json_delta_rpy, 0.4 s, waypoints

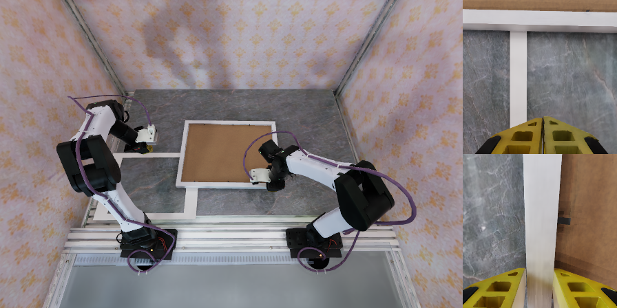R 206 -163 31, 1 6 -100, 100 -1 1, 17. L 328 332 111, -1 -41 -91, -100 -1 1, 0. Camera -112 3 852, 49 0 -87, 0 -100 0

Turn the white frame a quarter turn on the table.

{"right": {"position": {"x": -7.2, "y": -5.4, "z": 2.3}, "rotation": {"roll": -1.6, "pitch": 1.5, "yaw": 3.0}, "grip": 0.50}, "left": {"position": {"x": -38.6, "y": -37.3, "z": -11.2}, "rotation": {"roll": 0.5, "pitch": -0.9, "yaw": 5.3}}}
